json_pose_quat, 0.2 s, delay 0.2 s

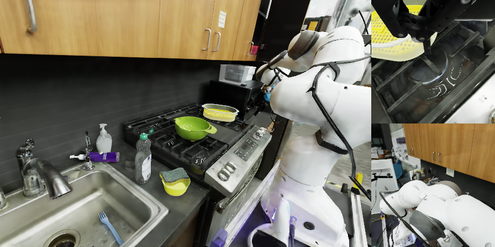R 374 -669 319, 34 10 -94, -56 -78 -28, 72. Camera 12 539 687, 55 -74 -39, -77 -63 11
{"arm": {"position": [0.374, -0.669, 0.319], "rotation": [0.101, -0.931, 0.318, -0.146], "gripper": 0.072}}

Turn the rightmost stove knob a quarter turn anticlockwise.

{"arm": {"position": [0.335, -0.689, 0.298], "rotation": [0.108, -0.854, 0.492, -0.128]}}
